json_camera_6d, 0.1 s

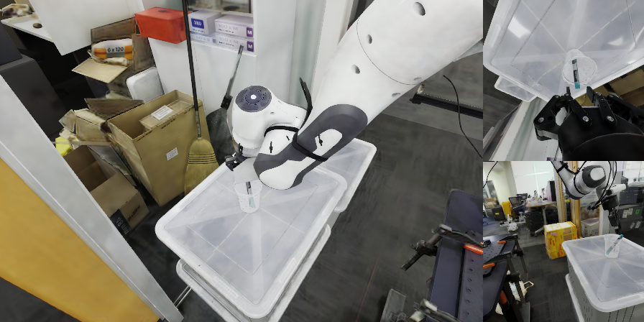R 21 25 792, 0 43 90, -98 17 -9, 47. Camera 729, -5 -72 -70
{"arm": {"position": [0.021, 0.025, 0.792], "rotation": [0.196, 0.884, -0.424, -0.981, 0.175, -0.088], "gripper": 0.047}}

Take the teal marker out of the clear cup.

{"arm": {"position": [0.017, 0.032, 0.808], "rotation": [0.240, 0.873, -0.425, -0.970, 0.205, -0.128], "gripper": 0.034}}
